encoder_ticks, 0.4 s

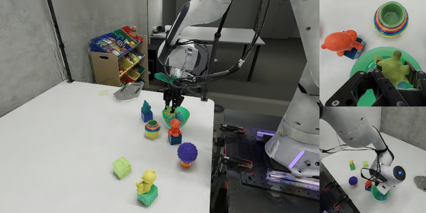R joints -18 33 -11 -124 49 143 60, 476 -217 117, 14 33 -93, 77 -63 -11, 44. Camera 326 550 640, 21 -81 -54, -97 -26 0
1841,2419,1918,633,2609,3679,2730,44

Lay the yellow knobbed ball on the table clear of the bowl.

1854,2396,1903,609,2595,3665,2736,5
